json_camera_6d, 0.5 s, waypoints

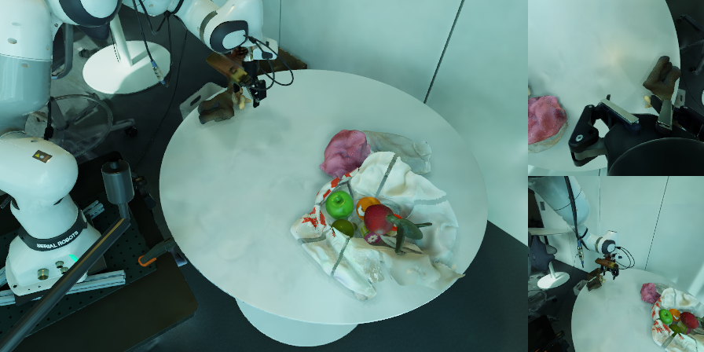R -56 -242 1307, -3 63 78, -69 -58 44, 89. Camera 999, 0 -64 -77
{"arm": {"position": [-0.056, -0.242, 1.307], "rotation": [-0.726, 0.520, -0.450, -0.687, -0.577, 0.441], "gripper": 0.089}}

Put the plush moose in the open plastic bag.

{"arm": {"position": [-0.127, -0.307, 1.421], "rotation": [-0.736, 0.520, -0.435, -0.677, -0.570, 0.466], "gripper": 0.088}}
